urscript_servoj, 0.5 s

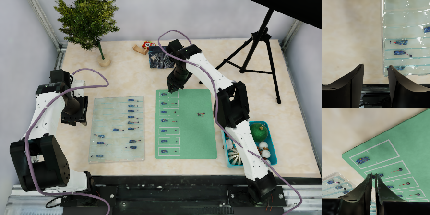R joints 31 145 137 -69 0 65, 440 -9 53, 18 12 -98, -56 -80 -21, 5. L joints 11 82 63 -56 3 10, 258 352 112, 24 -1 -97, -1 -100 1, 40. Camera -155 16 959, 49 2 -87, 0 -100 -2
servoj([0.5385, 2.5300, 2.3948, -1.2000, 0.0066, 1.1410]) # right
rq_move(240) # right
servoj([0.1843, 1.4354, 1.0911, -0.9744, 0.0515, 0.1819]) # left
rq_move(138) # left

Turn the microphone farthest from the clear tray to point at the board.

servoj([0.5243, 2.5012, 2.2720, -1.1140, 0.0628, 1.2248]) # right
rq_move(255) # right
rq_move(139) # left
